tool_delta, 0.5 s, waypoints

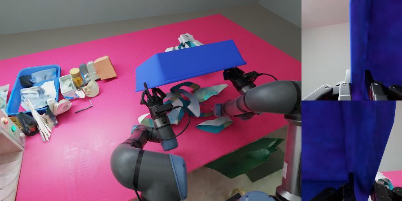R 436 640 843, -39 -18 90, 91 8 41, 22. L -13 598 640, -33 -46 82, 91 9 41, 23. Camera 943, 0 74 67, 100 0 0

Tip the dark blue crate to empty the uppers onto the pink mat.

R497500492500507501478 L502501493499507501477
